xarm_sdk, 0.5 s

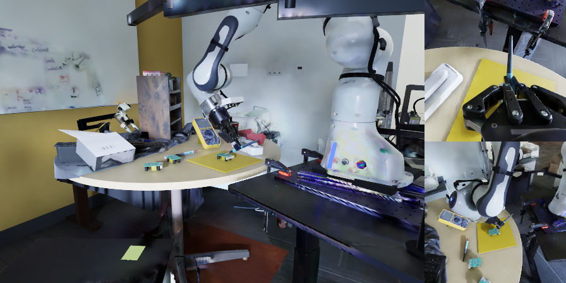R 397 60 63, -53 -24 -82, -42 91 0, 11. Camera -335 761 304, 77 -60 -21, -62 -79 -1
arm.set_servo_cartesian([397.4, 59.7, 63.0, 179.9, -35.3, -155.2])
arm.set_gripper_position(110)

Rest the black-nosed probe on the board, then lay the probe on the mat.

arm.set_servo_cartesian([430.3, 118.5, 77.5, 181.5, -18.6, -165.7])
arm.set_gripper_position(0)
